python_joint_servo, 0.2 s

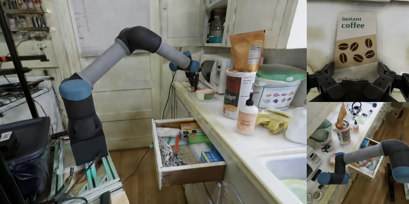R joints -173 -34 61 -133 -99 29, 846 200 19, 28 -12 -95, -40 -92 0, 83. Camera 11 -694 384, 42 83 -37, 88 -47 -4
arm.servo_j([-3.020, -0.588, 1.062, -2.317, -1.728, 0.511])
arm.gripper.move(0.083)

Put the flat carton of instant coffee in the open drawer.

arm.servo_j([-3.020, -0.589, 1.064, -2.317, -1.728, 0.511])
arm.gripper.move(0.042)
